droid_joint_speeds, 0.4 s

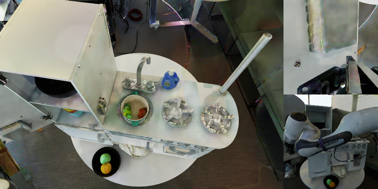R joints 27 29 23 -79 -47 142 -41, 632 565 449, 66 27 -70, -64 -27 -72, 0. Camera 479 -10 1210, 45 0 -89, 0 -100 0

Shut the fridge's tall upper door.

[-0.08, -0.05, 0.00, -0.08, 0.05, 0.07, -0.07, 1.00]
